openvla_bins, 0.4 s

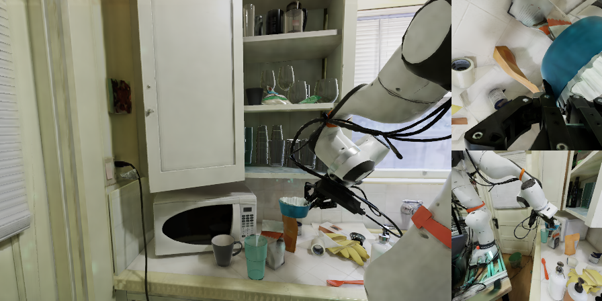R 315 212 828, -36 71 61, -82 -55 14, 12. Camera 569, -2 -99 -10

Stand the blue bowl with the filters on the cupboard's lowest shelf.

124 61 140 133 183 124 36
